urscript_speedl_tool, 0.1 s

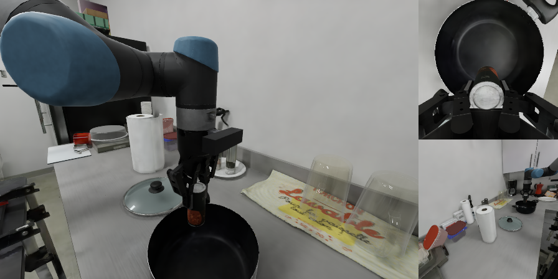R -23 235 323, 0 100 -1, -61 -1 -79, 38. Camera 438, 1 31 95, 100 -3 0

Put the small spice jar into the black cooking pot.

speedl(in_tool([-0.024, -0.004, 0.005, 0.00, 0.00, 0.00]), a=5)
rq_move(255)
